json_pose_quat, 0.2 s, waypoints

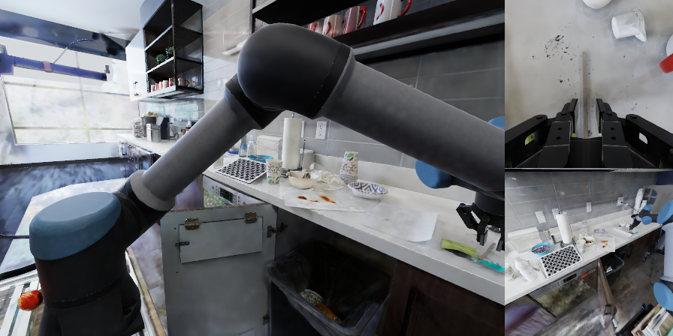R 747 -453 36, 41 -6 -91, -15 -99 0, 21. Camera 18 -424 294, 63 75 -22, 77 -64 3
{"arm": {"position": [0.747, -0.453, 0.036], "rotation": [0.017, 0.975, -0.071, 0.210], "gripper": 0.021}}

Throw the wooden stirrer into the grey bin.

{"arm": {"position": [0.749, -0.452, 0.032]}}
